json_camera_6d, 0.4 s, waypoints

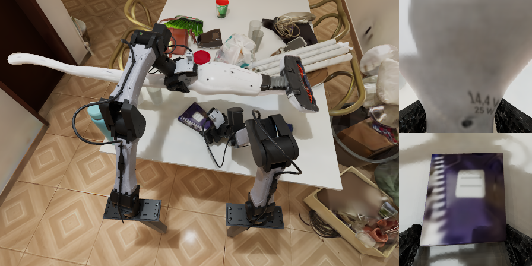R 40 -29 964, -62 -17 76, 65 -65 39, 94. L -46 -193 817, 60 34 73, -10 93 -36, 68. Camera 838, -1 -50 -86
{"right": {"position": [0.040, -0.029, 0.964], "rotation": [-0.428, -0.740, -0.519, 0.653, -0.650, 0.388], "gripper": 0.094}, "left": {"position": [-0.046, -0.193, 0.817], "rotation": [0.797, -0.141, -0.588, -0.101, 0.928, -0.358], "gripper": 0.068}}

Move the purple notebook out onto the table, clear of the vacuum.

{"right": {"position": [0.040, -0.031, 0.967], "rotation": [-0.423, -0.750, -0.508, 0.680, -0.633, 0.369], "gripper": 0.094}, "left": {"position": [-0.039, -0.194, 0.809], "rotation": [0.759, -0.158, -0.632, -0.108, 0.927, -0.360], "gripper": 0.027}}
